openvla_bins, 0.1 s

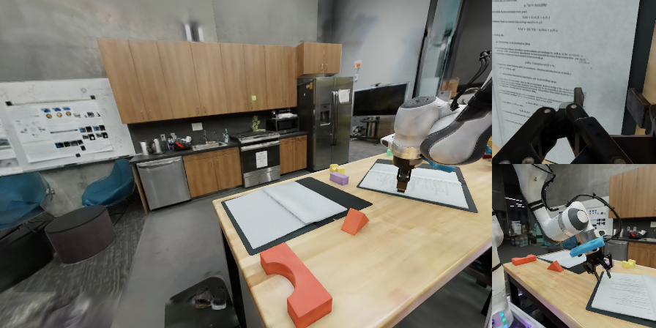R 604 83 650, 37 76 54, -60 64 -49, 45. Camera 369, -10 -95 -30

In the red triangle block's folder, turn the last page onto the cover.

128 130 128 128 128 128 136
